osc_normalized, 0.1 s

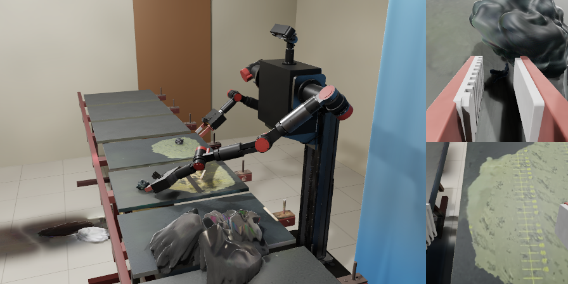R 310 -398 114, 77 1 -63, -1 -100 -3, 70. L 686 3 21, 64 -57 -52, -66 -75 0, 18. Camera 986 1676 856, -32 -88 -34, -94 34 0

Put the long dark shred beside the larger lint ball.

[0.000, 0.000, 0.000, 0.000, 0.000, 0.000, -1.00, -0.022, 0.005, 0.076, -0.013, 0.001, -0.003, 0.49]
